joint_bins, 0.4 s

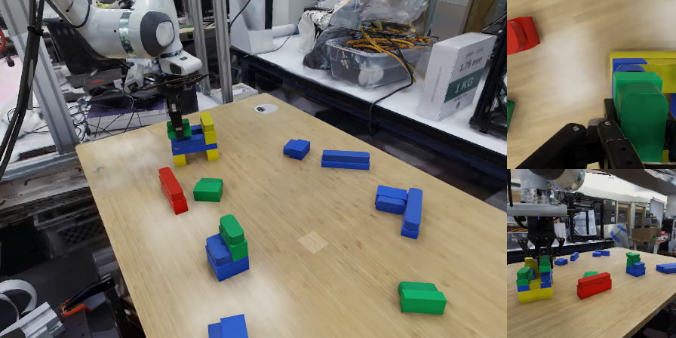R joints 36 28 5 -108 -4 136 62, 484 413 106, 0 0 -100, 34 94 0, 32. Camera 222 -383 512, 44 71 -56, 83 -55 -5

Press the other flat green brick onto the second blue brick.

128 131 128 128 127 130 127 1
